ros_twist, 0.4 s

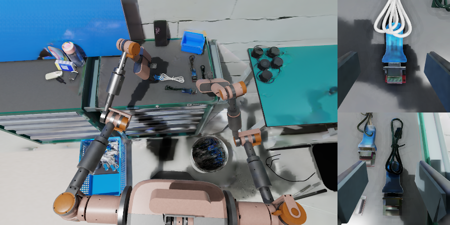R 640 -150 963, 68 8 -73, 12 -99 0, 46. L 686 146 942, 12 -40 -91, -99 4 -15, 62. Camera 73 31 1863, 38 2 -93, 4 -100 0

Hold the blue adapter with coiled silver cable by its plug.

right_twist: {linear: {x: 0.000, y: 0.000, z: 0.000}, angular: {x: 0.00, y: 0.00, z: 0.00}}
right_gripper: {position: 0.046}
left_twist: {linear: {x: 0.002, y: -0.017, z: -0.023}, angular: {x: 0.00, y: 0.03, z: 0.02}}
left_gripper: {position: 0.039}
